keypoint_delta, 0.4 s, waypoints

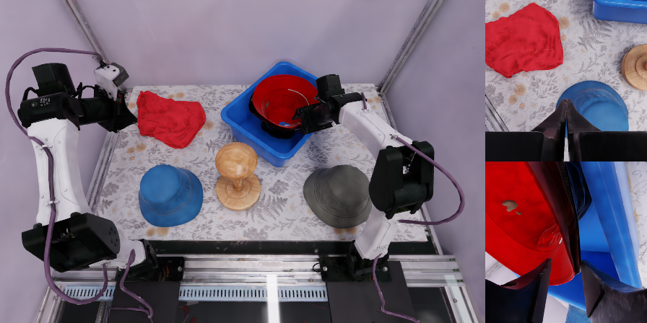R 175 713 570, -17 85 49, 27 52 -81, 35. L -307 546 464, 48 58 66, 81 -1 -58, 0. Camera 859, -2 86 51, 100 2 0

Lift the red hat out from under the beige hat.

R496498511499496507500502500 L500500500
